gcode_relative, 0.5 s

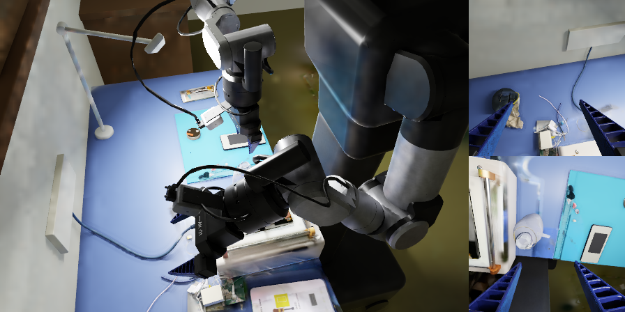R 226 -63 202, 2 0 -100, 17 -99 1, 79. L 438 231 268, 81 -9 -58, -14 -99 -3, 103. Camera 395 538 846, -15 -64 -75, -97 23 0

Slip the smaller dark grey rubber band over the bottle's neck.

T1 G91 G1 X-3.7 Y-18.5 Z10.8 A-0.2 B0.3 C-0.2 S79.8
